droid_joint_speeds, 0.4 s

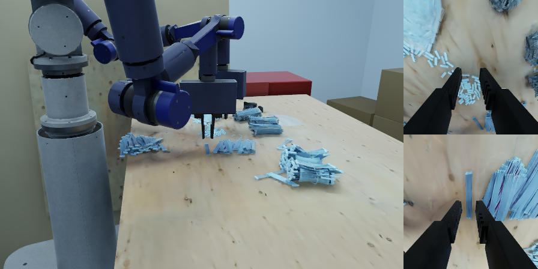R joints -79 99 57 -95 -2 110 -37, 353 -82 47, -1 -1 -100, 94 -34 0, 17. L joints 51 114 -52 -56 -8 100 -90, 473 80 46, 1 0 -100, 71 -70 1, 22. Camera -4 -915 365, 36 87 -33, 93 -38 0

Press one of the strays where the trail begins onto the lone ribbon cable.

[-0.01, 0.00, 0.00, 0.03, 0.00, -0.03, 0.00, 0.82, 0.01, -0.04, 0.06, 0.00, -0.06, -0.04, -0.03, 0.75]
